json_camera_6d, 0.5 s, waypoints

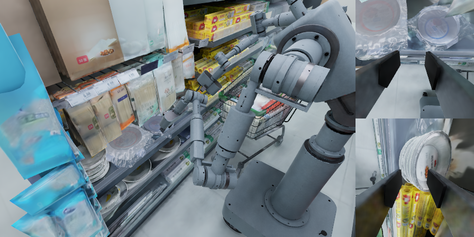R 147 -169 1358, -46 48 75, -70 -72 3, 46. L -69 51 1075, -38 49 78, 65 -47 60, 46. Camera 850, 0 -79 -61
{"right": {"position": [0.147, -0.169, 1.358], "rotation": [-0.550, 0.508, -0.663, -0.696, -0.717, 0.028], "gripper": 0.046}, "left": {"position": [-0.069, 0.051, 1.075], "rotation": [-0.662, -0.736, 0.142, 0.647, -0.466, 0.603], "gripper": 0.046}}

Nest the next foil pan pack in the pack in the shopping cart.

{"right": {"position": [0.130, -0.150, 1.390], "rotation": [-0.547, 0.512, -0.662, -0.699, -0.715, 0.024], "gripper": 0.040}, "left": {"position": [-0.069, 0.049, 1.076], "rotation": [-0.659, -0.739, 0.139, 0.649, -0.465, 0.602], "gripper": 0.045}}
